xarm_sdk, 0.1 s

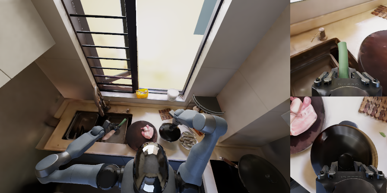R 437 -216 370, 3 3 -100, 64 -77 0, 41. L 469 314 310, 59 -37 -72, -53 -85 0, 28. Camera -56 25 1433, 64 4 -76, 8 -100 2
right.set_servo_cartesian([437.3, -216.4, 369.9, -179.9, -2.4, 39.9])
right.set_gripper_position(337)
left.set_servo_cartesian([468.5, 313.7, 310.3, 179.7, -44.0, -32.0])
left.set_gripper_position(227)

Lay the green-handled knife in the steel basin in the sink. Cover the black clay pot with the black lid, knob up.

right.set_servo_cartesian([446.6, -197.4, 361.6, -179.9, -2.6, 40.2])
right.set_gripper_position(166)
left.set_servo_cartesian([487.3, 345.9, 303.6, 180.1, -44.4, -29.3])
left.set_gripper_position(33)
